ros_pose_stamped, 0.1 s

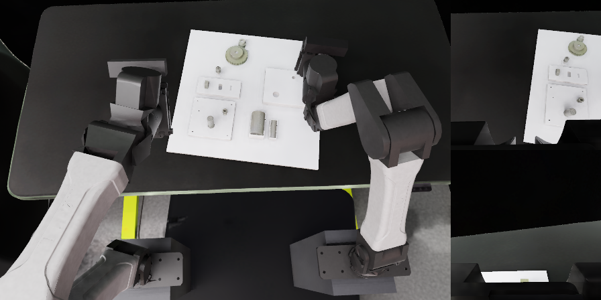R 539 -200 41, 97 -18 -14, -19 -98 -1, 34. L 295 188 160, 70 1 -71, -1 -100 -2, 25. Camera -8 54 786, 35 -1 -94, -4 -100 0
right_pose: {position: {x: 0.5385, y: -0.1997, z: 0.0412}, orientation: {x: 0.751, y: -0.074, z: 0.654, w: 0.057}}
right_gripper: {position: 0.0343}
left_pose: {position: {x: 0.2950, y: 0.1882, z: 0.1605}, orientation: {x: -0.925, y: 0.006, z: -0.379, w: 0.006}}
left_gripper: {position: 0.0252}

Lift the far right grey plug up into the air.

right_pose: {position: {x: 0.5435, y: -0.1970, z: 0.0268}, orientation: {x: 0.759, y: -0.069, z: 0.645, w: 0.057}}
left_pose: {position: {x: 0.2952, y: 0.1882, z: 0.1605}, orientation: {x: -0.925, y: 0.007, z: -0.379, w: 0.006}}
